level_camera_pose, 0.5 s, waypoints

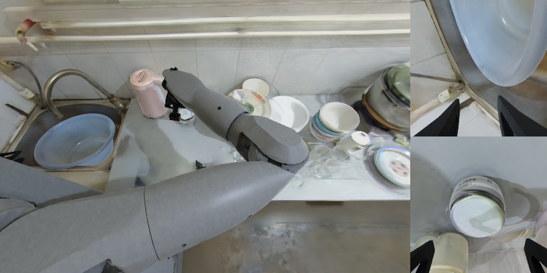R -120 621 510, 4 98 19, -99 1 17, 89. L -848 662 282, 7 53 85, -27 83 -49, 38. Camera 733, -2 87 49, 100 2 0
R470655378504598519401501517089 L288665321507553585473583451038

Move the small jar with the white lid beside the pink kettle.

R470656377504598517401501516090 L288666321508554584473582450038
